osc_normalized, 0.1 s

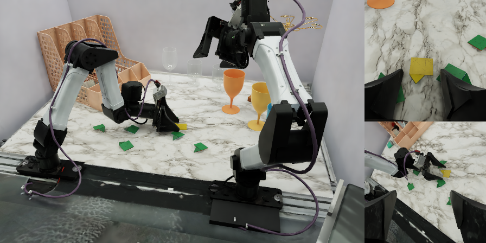R 206 -165 337, 69 61 -39, 45 -78 -44, 88. L 310 -36 21, 20 -97 -16, -98 -21 7, 62. Camera -641 -243 687, 81 16 -56, 19 -98 0

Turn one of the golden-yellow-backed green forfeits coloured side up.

[0.000, 0.000, 0.000, 0.000, 0.000, 0.000, -1.00, -0.008, 0.051, -0.009, 0.127, 0.114, 0.148, -0.42]
